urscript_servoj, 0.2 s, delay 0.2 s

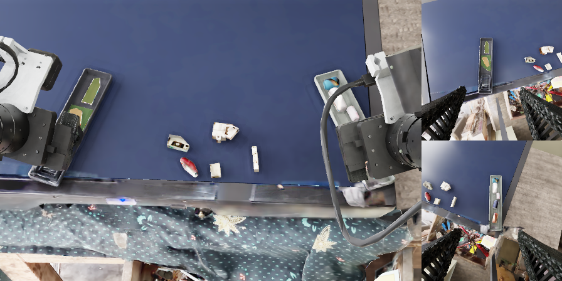R joints 23 95 91 -54 3 5, 390 -151 236, 52 16 -84, 29 -96 -1, 93. L joints -2 94 90 -54 10 14, 414 272 234, 51 -19 -84, -33 -94 1, 93. Camera -15 21 940, 50 5 -87, 1 -100 -5
servoj([0.4091, 1.6514, 1.5960, -0.9370, 0.0599, 0.0921]) # right
rq_move(4) # right
servoj([-0.0296, 1.6422, 1.5788, -0.9477, 0.1687, 0.2482]) # left
rq_move(3) # left

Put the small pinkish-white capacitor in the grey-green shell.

servoj([0.4097, 1.6645, 1.6070, -0.9373, 0.0587, 0.0903]) # right
rq_move(0) # right
rq_move(0) # left
